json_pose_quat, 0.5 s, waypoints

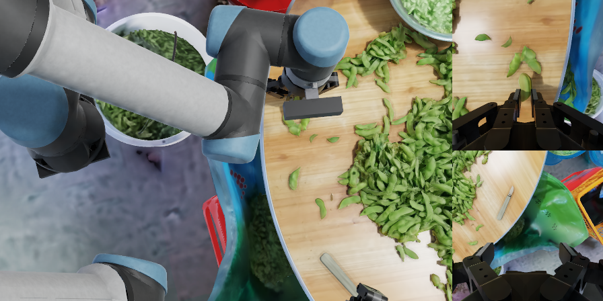R 331 -227 309, 0 -1 -100, -65 -76 0, 85. L 437 159 55, 0 0 -100, -98 21 0, 13. Camera 223 -82 1061, 6 18 -98, 95 -30 0
{"right": {"position": [0.331, -0.227, 0.309], "rotation": [0.003, 0.939, -0.345, 0.002], "gripper": 0.085}, "left": {"position": [0.437, 0.159, 0.055], "rotation": [0.001, -0.629, 0.778, -0.001], "gripper": 0.013}}

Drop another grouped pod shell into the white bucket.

{"left": {"position": [0.319, 0.295, 0.040], "rotation": [0.002, -0.682, 0.731, -0.001], "gripper": 0.000}}
